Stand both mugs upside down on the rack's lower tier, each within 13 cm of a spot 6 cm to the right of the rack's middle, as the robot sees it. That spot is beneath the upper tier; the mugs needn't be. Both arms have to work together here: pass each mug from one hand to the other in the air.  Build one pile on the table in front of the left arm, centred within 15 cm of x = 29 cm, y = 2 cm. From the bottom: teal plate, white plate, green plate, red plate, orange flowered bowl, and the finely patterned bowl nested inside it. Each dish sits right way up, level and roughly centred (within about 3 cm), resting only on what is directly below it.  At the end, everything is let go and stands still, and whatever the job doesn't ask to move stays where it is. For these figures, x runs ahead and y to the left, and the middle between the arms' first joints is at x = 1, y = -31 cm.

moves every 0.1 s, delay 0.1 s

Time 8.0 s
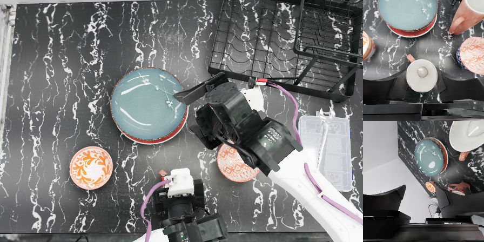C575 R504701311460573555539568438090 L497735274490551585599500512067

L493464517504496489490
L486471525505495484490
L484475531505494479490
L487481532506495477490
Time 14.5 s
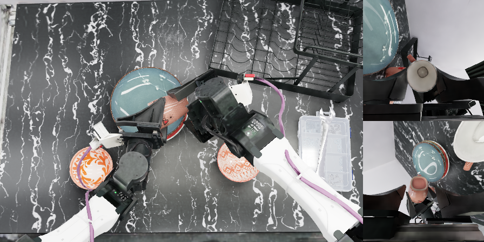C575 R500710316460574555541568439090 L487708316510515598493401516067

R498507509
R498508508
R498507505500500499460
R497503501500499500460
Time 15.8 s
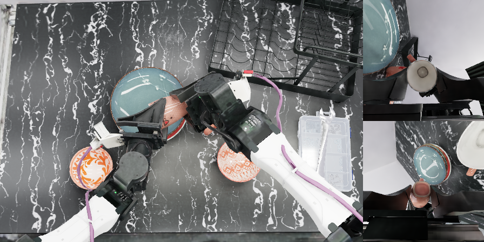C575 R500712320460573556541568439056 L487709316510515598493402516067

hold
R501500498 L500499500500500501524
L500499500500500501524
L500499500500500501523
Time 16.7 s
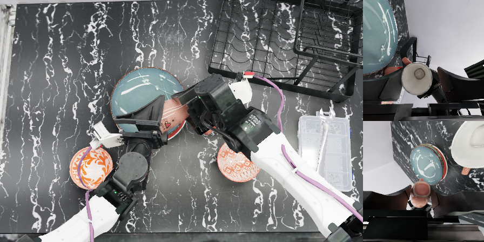C575 R501714318462576553543565438056 L487708316510514598492401515090

R497494504502501503490 L498498470
R498495503502501503490 L496497459
R510497508502501499490 L501495457498503505500
R521498513502501496490 L504494464498504509500
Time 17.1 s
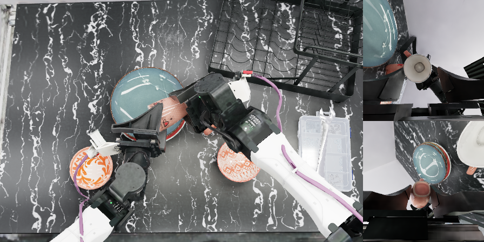C575 R499712319459573555540568439056 L487703307511512599493401513090

R530494520503502488490 L509495480497505516500
R538490529505503482490 L513498492496506522500
R532487526505503482490 L514505500494505522500
R531488528506502480490 L517508501494507524500
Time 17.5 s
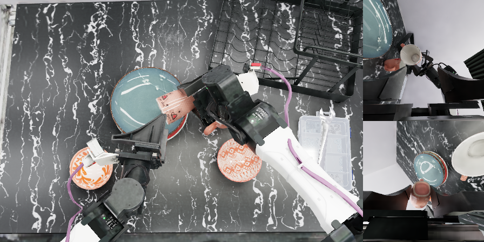C575 R506708326467574559545567441056 L489694303513511599503401510090

R535495527504503476490 L519514500494509527500
R532501523502503478490 L518519499494508524500
R537503527503504476490 L521521500494510525500
R541504528504504474490 L523524500494511527500
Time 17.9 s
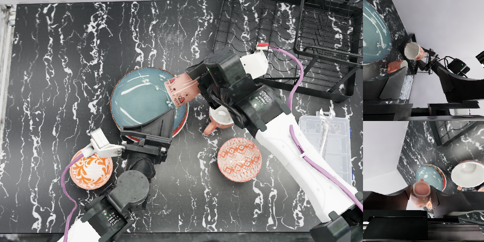C575 R513705334479574564554563444056 L492692304514514598521403511090

R535503523503503478490 L521524499494510523500
R538503527504504477490 L523525499495511524500
R541504528505505475490 L524528498495512525500
R535503524504504478490 L521527498495510521500
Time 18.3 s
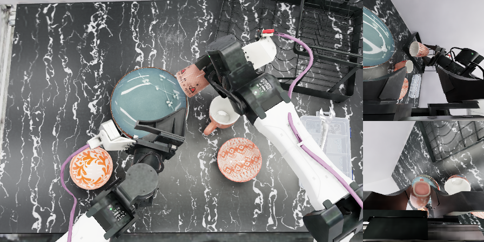C575 R520706341494574567563555446056 L496693306517518597540409510090

R538504528505505476490 L523527499495511522500
R542504529505505474490 L523527498495511524500
R536501525504505478490 L521524498496510521500
R540501528505505476490 L522525498496511522500
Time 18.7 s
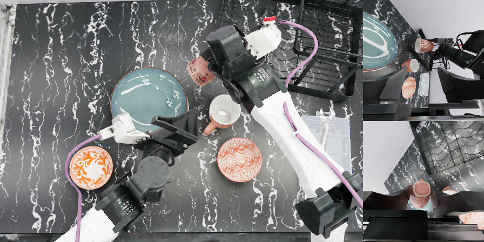C575 R527707349508570571571546447056 L502696307520523595556418508090

R543500530506506474490 L522528498496512524500
R537498525505505478490 L519525499496510520500
R539497530506506476490 L521526498495511522500
R541495533508506475490 L521527497495511524500
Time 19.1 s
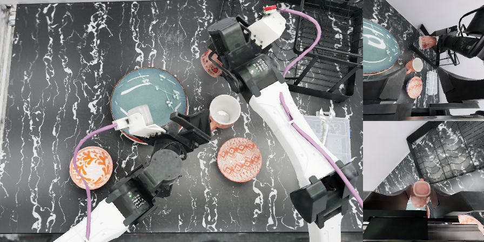C575 R535709356522565573577535446056 L506699308522527594569428504090

R535492529508505479490 L519524497496510520500
R539493531508506477490 L521526497496511522500
R541493534508507475490 L520529497495511524500
R535492529508506478490 L518526498495510521500
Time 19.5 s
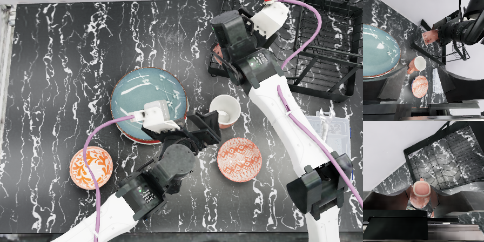C575 R543709364533556576581524447056 L510701309524531592581441499090

R538495531508507477490 L520528497496510522500
R541496531508507475490 L518531496496511524500
R536496526507507479490 L517529496496509521500
R539505528507507477490 L517534497496509522500
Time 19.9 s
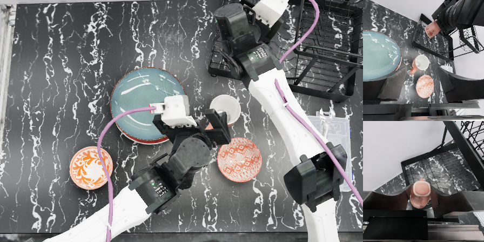C575 R550708373543543579584514447056 L516704310525536590590456493090

R540512529506508475490 L516538498496509523500
R535512525505507478490 L514536498496508521500
R536515526505508477490 L515542498496508522500
R535514523505508478490 L513542497497508521500
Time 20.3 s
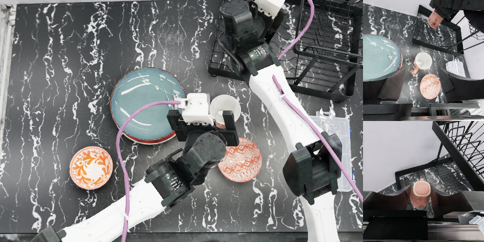C575 R557712381551530580584502446056 L520711311525541588595471487090

R534510522506508479490 L513542498498507520500
R528507516504507484490 L510535497498505516500
R522503508503506489490 L509530498498504513500
R516499502501505493490 L508524499499504511500
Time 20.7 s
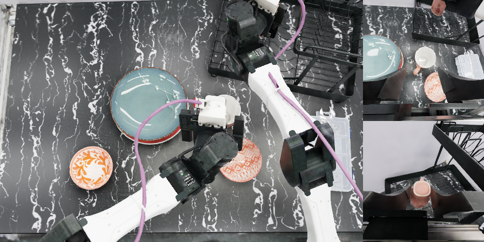C575 R563715387557518580582492443056 L523720311523546586597486481090

R511497499501504496490 L508523499499504510500
R510499498500504497490 L507526498499503510500
R510501497499504497490 L508525497499503509500
R510502497499504497490 L508522498499502508500
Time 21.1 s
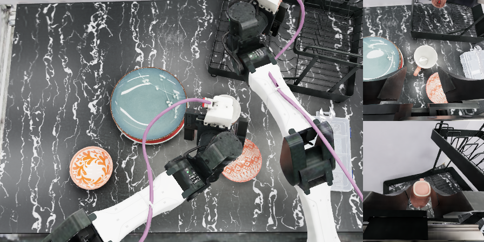C575 R564714388558516580582492443056 L524724311522548585597493478090

R509503497499504497490 L508519498499502507500
R508503498499503498490 L508518499499502506500
R506502499 L506518498499502506500
R503502500 L505518497499501505500
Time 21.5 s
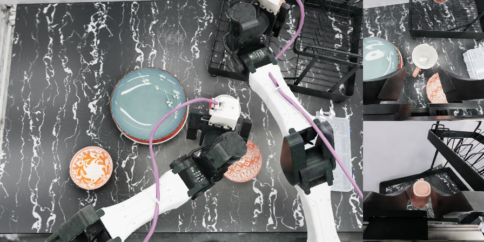C575 R566713387561515578579490440056 L526726312522549584597497476090

R500502500 L504516496499501504500
R498503500 L504513497499501503500
R497503500 L504512497
R497503500 L504512497
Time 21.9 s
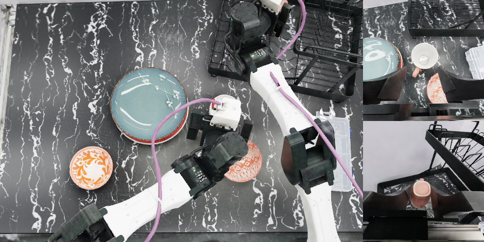C575 R567714387561515578579490440056 L526727312522549584597499476090

R497502500 L504512497
R497501500 L504511497
R498502500 L503507498
R498501500 L501502499
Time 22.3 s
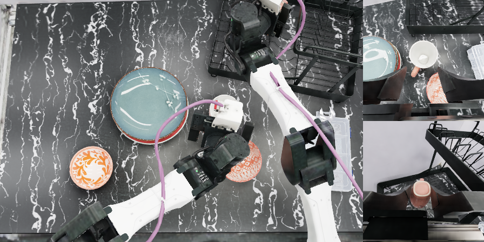C575 R567714387561515578579490440056 L527730311521551583597501475090

R498501500
R498500501 L500497501
R498500501 L500498501
R498500501
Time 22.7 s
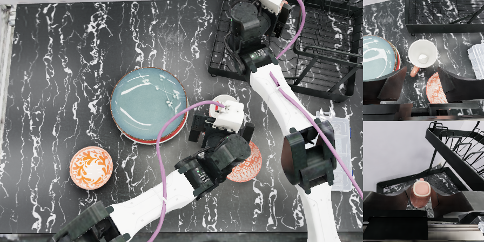C575 R567714387561515578579489440056 L527730311521551584597501475090

R498500501
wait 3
R499498501
R499497501
R499497501
R508508505500501500490 L503505510
R517518509 L507510521
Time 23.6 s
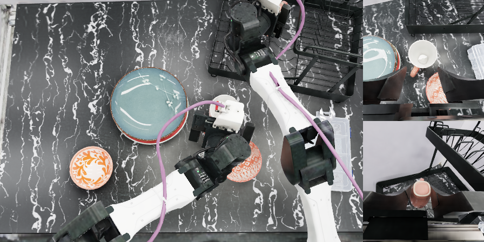C575 R567715387561515578579489440056 L527730311521550584597501475090

R523526512501502499490 L509515529
R529529513501503499490 L507521532500501500500
R527524510502504499490 L504523530
R519519506501503499490 L505520528
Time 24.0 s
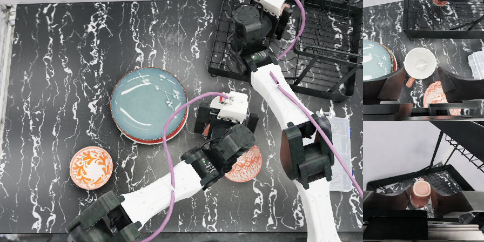C575 R572725390563516576578489438056 L530734319520549585597500477090

R509515503 L506512519500503500500
R503513502 L505507511500504500500
R503509501 L502504504499503500500
R503507500 L502503502499503500500
